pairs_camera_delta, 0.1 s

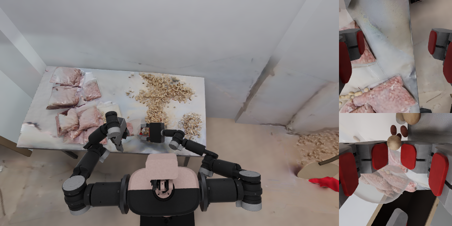R -250 148 1426, -78 3 63, 0 100 -5, 14. L -331 212 1291, -6 48 88, -26 84 -48, 106. Camera 1335, 0 -51 -86

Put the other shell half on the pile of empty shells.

R: position x=+3 y=+0 z=+0 rotation rx=-0.5 ry=+1.0 rz=-0.5 grip=-1 | L: position x=+0 y=+0 z=+0 grip=-1
